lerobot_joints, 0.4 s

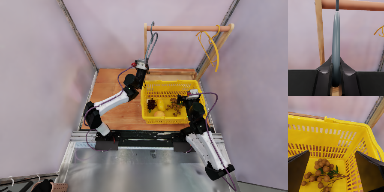R joints 21 23 34 -14 21 -8, 243 -278 277, 100 2 -6, 2 -99 16, 89. L joints -49 91 78 43 -28 16, 387 -4 463, 86 -27 44, -30 -96 0, 8. Camera -175 -4 956, 51 2 -86, 2 -100 -2
{"right_j1.pos": 21.4, "right_j2.pos": 22.7, "right_j3.pos": 34.4, "right_j4.pos": -14.4, "right_j5.pos": 20.7, "right_j6.pos": -8.3, "right_grip.pos": 100, "left_j1.pos": -49.3, "left_j2.pos": 90.8, "left_j3.pos": 78.4, "left_j4.pos": 43.4, "left_j5.pos": -28.1, "left_j6.pos": 15.9, "left_grip.pos": 8}

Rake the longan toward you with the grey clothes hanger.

{"right_j1.pos": 21.4, "right_j2.pos": 22.7, "right_j3.pos": 34.4, "right_j4.pos": -14.4, "right_j5.pos": 20.7, "right_j6.pos": -8.3, "right_grip.pos": 100, "left_j1.pos": -45.2, "left_j2.pos": 100.8, "left_j3.pos": 89.1, "left_j4.pos": 41.2, "left_j5.pos": -25.0, "left_j6.pos": 13.5, "left_grip.pos": 0}
